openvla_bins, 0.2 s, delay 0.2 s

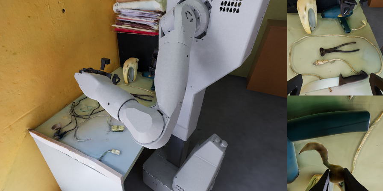R 66 -162 1378, -23 74 63, -36 54 -76, 19. L -179 -97 991, 43 -5 90, 88 27 -40, 89. Camera 770, 0 -82 -57

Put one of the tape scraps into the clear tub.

144 117 138 128 136 131 0 128 128 128 128 128 128 252
